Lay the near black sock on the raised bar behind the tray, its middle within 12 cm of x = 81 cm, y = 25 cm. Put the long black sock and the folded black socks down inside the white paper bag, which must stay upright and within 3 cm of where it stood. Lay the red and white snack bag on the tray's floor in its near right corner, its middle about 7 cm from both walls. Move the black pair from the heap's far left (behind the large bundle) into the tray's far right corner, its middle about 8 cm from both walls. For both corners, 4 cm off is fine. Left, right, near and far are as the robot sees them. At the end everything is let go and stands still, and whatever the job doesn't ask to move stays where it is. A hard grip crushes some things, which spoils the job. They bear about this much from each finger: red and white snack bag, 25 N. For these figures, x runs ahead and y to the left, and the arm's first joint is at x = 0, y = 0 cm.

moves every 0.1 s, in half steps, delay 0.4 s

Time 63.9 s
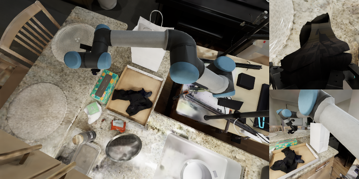C574 R441685357508587549597506475009

R501540506500500500540
R501524502500500500540
R500512502500500500540
R500508500500500500540
R500504500500500500534
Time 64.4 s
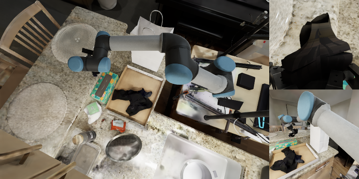C574 R438698359508586550596507474009

R500504500500500500521
R500502500500500500520
R500502500500500500509
hold
hold
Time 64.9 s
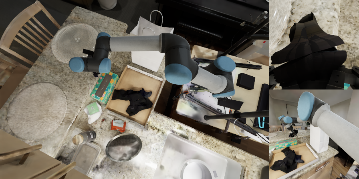C574 R438700359508586550596507474055

hold
hold
hold
hold
hold
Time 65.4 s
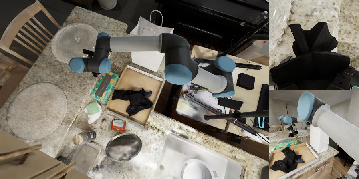C574 R438700359508586550596507474070

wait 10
R500484492
R498468483
R496436462
R494408445498498500500
R505398417492480492500
R518398395483462486500
R537428385472442477515
R552450381466426472515
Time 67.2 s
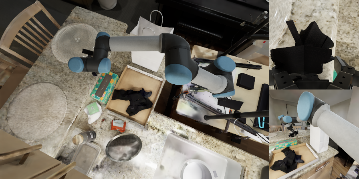C574 R438697358508586550596506474070

R566478384461414466515
R573496388457406463514
R577508390456402461500
R579514391456400461500
R580518393455400463500
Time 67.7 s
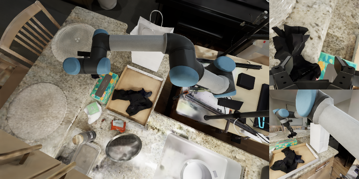C574 R442686344507590542600495494077

R580518393455402463500
R582518396455402463500
R582518396455402463500
R583528396456402461500
R587536397456402461500
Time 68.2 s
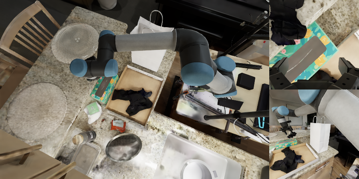C574 R453689327510596524587479545085

R584558411461414466500
R583576425466426472500
R567578448476448480500
R553572465482466488500
R534548479491480494500
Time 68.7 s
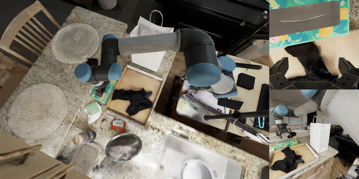C574 R465694312522597510548481585085

R519528488495490497500
R510510492
R503500495
R501496496
R499494496
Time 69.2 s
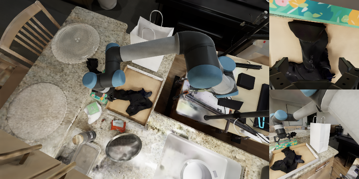C574 R475706305531595504522488597085

R499494498
R499494498
R499494498
R500496500
hold
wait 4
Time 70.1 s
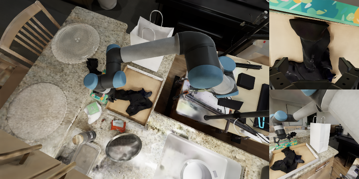C574 R476707304531595504521489597085

hold
R501512502
R503524503
R505532503
R507540506
R509546506
R509550506
R511554507
R511554507
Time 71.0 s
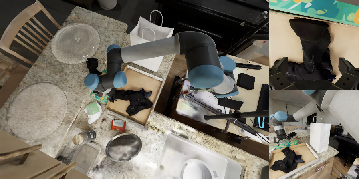C574 R476708304531595504521489597085

R511554507
R511552507
R511550505
R511548505
R511542505
